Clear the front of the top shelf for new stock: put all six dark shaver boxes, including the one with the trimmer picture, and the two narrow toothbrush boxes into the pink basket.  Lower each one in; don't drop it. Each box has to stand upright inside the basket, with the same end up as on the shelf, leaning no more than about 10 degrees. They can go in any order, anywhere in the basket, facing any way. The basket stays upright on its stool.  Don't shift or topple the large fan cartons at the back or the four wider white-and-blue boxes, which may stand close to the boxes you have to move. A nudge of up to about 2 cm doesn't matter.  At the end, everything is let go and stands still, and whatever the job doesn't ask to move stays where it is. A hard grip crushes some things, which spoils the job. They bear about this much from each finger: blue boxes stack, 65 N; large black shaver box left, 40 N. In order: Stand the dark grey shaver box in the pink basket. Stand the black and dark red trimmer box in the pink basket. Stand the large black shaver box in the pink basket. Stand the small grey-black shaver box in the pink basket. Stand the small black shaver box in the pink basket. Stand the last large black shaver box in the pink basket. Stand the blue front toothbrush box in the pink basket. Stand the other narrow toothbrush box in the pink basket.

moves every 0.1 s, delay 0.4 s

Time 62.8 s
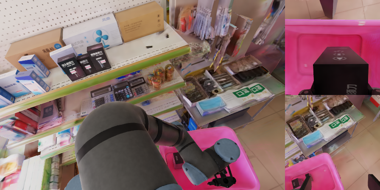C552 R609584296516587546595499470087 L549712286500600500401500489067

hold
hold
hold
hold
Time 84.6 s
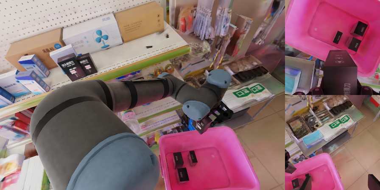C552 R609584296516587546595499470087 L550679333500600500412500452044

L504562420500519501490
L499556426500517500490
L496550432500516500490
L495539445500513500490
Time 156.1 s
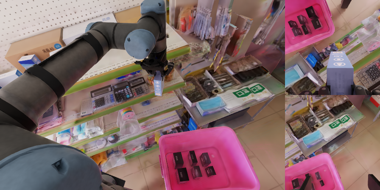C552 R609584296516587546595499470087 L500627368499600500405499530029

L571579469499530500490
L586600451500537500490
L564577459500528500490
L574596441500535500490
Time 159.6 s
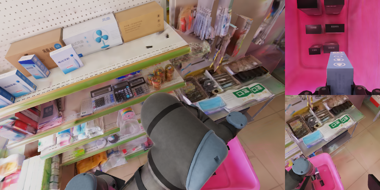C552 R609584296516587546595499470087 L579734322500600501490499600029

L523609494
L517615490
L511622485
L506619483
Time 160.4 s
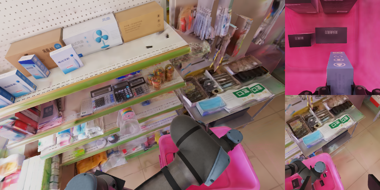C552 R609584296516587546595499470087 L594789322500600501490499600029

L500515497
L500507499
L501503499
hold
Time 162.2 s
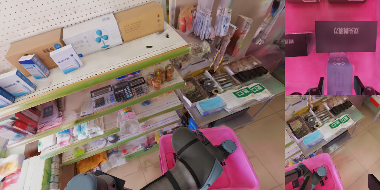C552 R609584296516587546595499470087 L594812318500600501490499600058

hold
hold
hold
hold
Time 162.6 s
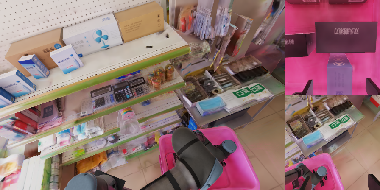C552 R609584296516587546595499470087 L594812318500600501490499600086

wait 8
L501495501
L504480504
L507456509
L510427514
L510398518
L506373519
L503396515
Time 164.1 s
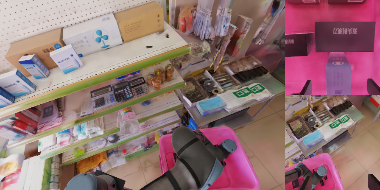C552 R609584296516587546595499470087 L594810318500600501490499600087

L496383513
L488373509
L488398506
L480386503
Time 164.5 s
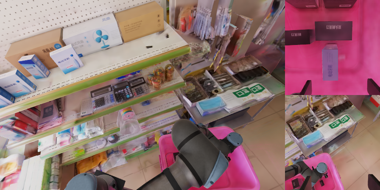C552 R609584296516587546595499470087 L596789322500600501490499600087

L472381498
L463374494
L469400494
L464406490
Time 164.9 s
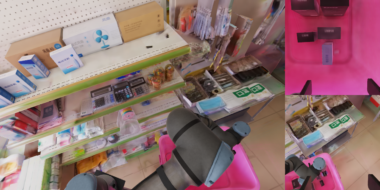C552 R609584296516587546595499470087 L595761325500600501490499600087

L464417488
L465426487
L470442489
L479461492
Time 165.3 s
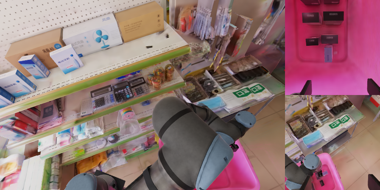C552 R609584296516587546595499470087 L588734324500600501490499600087

L487477495
L493488498
L497494499
L499498500
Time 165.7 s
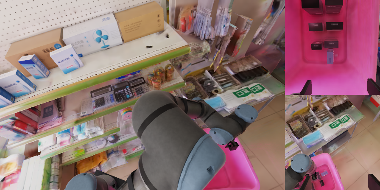C552 R609584296516587546595499470087 L580716321500600501490499600087

hold
hold
L501502500
L501502500
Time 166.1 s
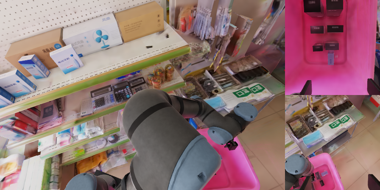C552 R609584296516587546595499470087 L577711321500600501490499600087

L501502500
L501502500
L501502500
hold
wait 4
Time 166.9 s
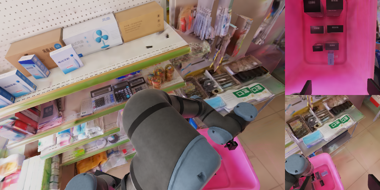C552 R609584296516587546595499470087 L578711321500600501490499600087

L497493504
L490475518500497500500
L478448537500495500500
L460415558500491500500
L439384574500487500500
L446402561500489500500
L426383565500487500500
L442413546500490500500
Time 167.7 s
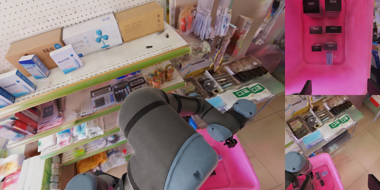C552 R609584296516587546595499470087 L576706324500600501488499599087

L419391549500488500500
L436416535500491500500
L410392536500488500500
L428417525500490500500
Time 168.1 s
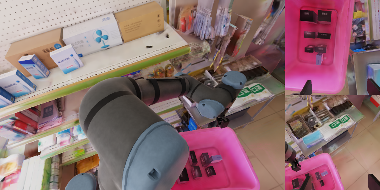C552 R609584296516587546595499470087 L562681341500600501479499598087

L403396521500487500500
L424421512500490500500
L402403504500487500500
L424427499500490500500
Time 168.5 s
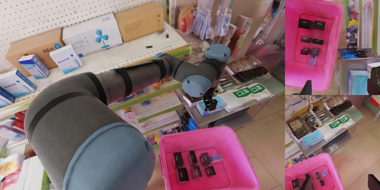C552 R609584296516587546595499470087 L545658351500600501470499595087

L405413489500488500500
L395407476500486500500
L414425477500489500500
L411425467500488500500
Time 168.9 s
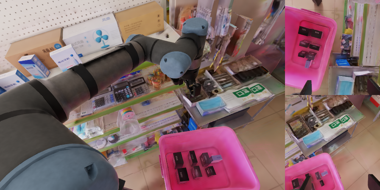C552 R609584296516587546595499470087 L525636355500600501461499592087

L418433460500488500500
L426441458499489500500
L441455463500491500500
L460470473500494500500
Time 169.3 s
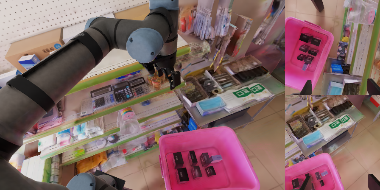C552 R609584296516587546595499470087 L503615352500600501452499588087

L477483483500496500500
L487492490
L494496495
L496498497
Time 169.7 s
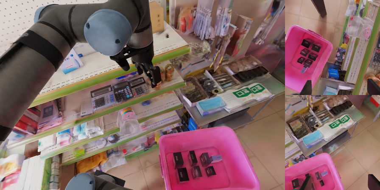C552 R609584296516587546595499470087 L485601344500600501444499583087

L498499498
hold
hold
hold
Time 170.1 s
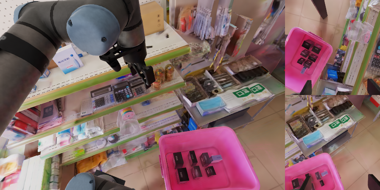C552 R609584296516587546595499470087 L481598341500600501442499582087

hold
hold
L497499506
L487494520500496500500
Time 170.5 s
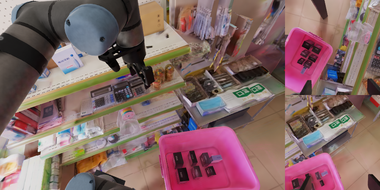C552 R609584296516587546595499470087 L480598340500600501442499581087

L471488542500490500500
L449480568500483500500
L422473591500476500500
L432477576500480500500
L407475587500475500500
L380473592500471500500
L398479574500476500500
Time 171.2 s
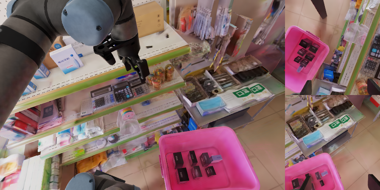C552 R609584296516587546595499470087 L474595349500600501436499577087

L368478577500472500500
L398484554500479500500
L367483555500475500500
L396488539500481500500
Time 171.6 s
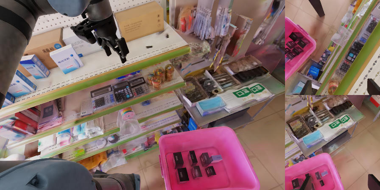C552 R609584296516587546595499470087 L453589370500600501422499562087

L363487538500476500500
L393491527500481500500
L362491522500477500500
L394494514500482500500
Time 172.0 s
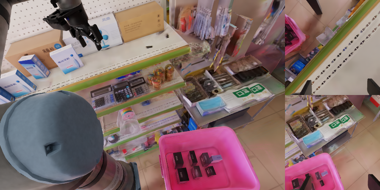C552 R609584296516587546595499470087 L425584386500600500411499545087

L369494506500478500500
L400496502500484500500
L382497494500481500500
L376498487500480500500
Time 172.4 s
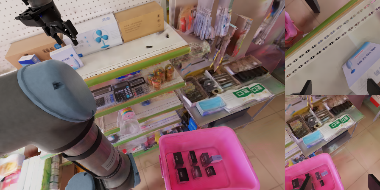C552 R609584296516587546595499470087 L396582394500600500404499528087

L400499487500484500500
L406500484500485500500
L429500485500489500500
L451500489500492500500
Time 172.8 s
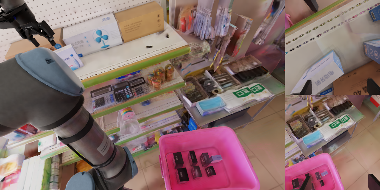C552 R609584296516587546595499470087 L369580395499600500401499513087

L469500493500495500500
L483501497
L491501499
L496501500
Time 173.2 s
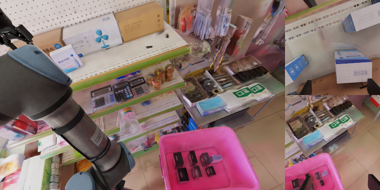C552 R609584296516587546595499470087 L346580391499600500400499500087

L498501500
hold
hold
hold
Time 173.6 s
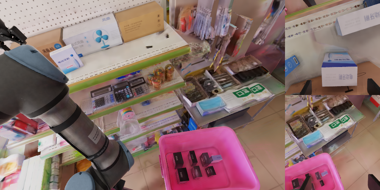C552 R609584296516587546595499470087 L340580390499600500400499497087

hold
L499508501
L499526502
L499545501
L500549500
L501539499
L502526498
L502514498
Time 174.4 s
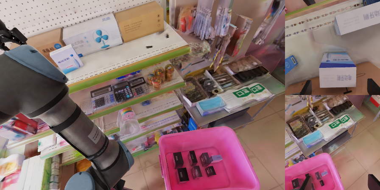C552 R609584296516587546595499470087 L339583390500600500400500496087

L502506499
L501502499
hold
hold
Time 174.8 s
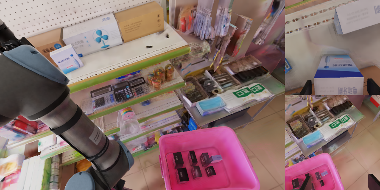C552 R609584296516587546595499470087 L339593390500600500400500496087

hold
hold
hold
L500499500500500500460
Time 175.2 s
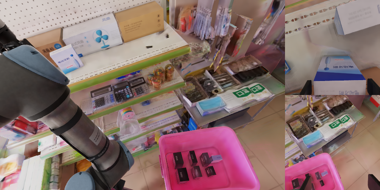C552 R609584296516587546595499470087 L339594390499600500400499496087

L500500500500500500460
L500500500500500500460
hold
L500500500500500500460
L500500500500500500460
